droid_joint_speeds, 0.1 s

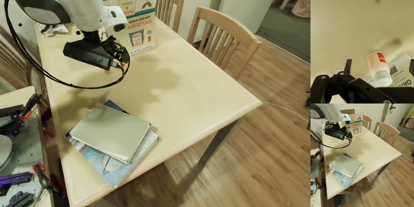R joints 41 1 -30 -148 50 157 -74, 473 104 122, 19 33 -92, -66 74 13, 89. Camera 358 -422 508, 31 54 -78, 87 -50 0

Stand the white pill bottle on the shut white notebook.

[0.01, 0.10, 0.08, 0.13, 0.01, -0.03, -0.16, 0.00]
